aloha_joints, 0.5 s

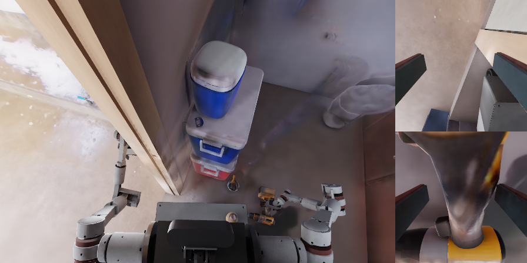R joints -61 50 -9 -59 58 28 58, 245 -500 69, -1 -1 -100, -25 -97 1, 78. L joints -113 -85 102 -112 -12 135 -19, 460 413 530, -3 2 -100, 1 -100 -2, 78. Camera 41 -2 1716, 46 3 -89, 2 -100 -2
[-1.967, -1.488, 1.788, -1.960, -0.207, 2.356, -0.330, 1.00, -1.067, 0.866, -0.153, -1.030, 1.004, 0.490, 1.004, 1.00]

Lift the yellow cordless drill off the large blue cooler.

[-1.967, -1.488, 1.788, -1.960, -0.207, 2.356, -0.330, 1.00, -1.131, 0.973, -0.123, -0.810, 1.150, 0.417, 0.816, 0.50]
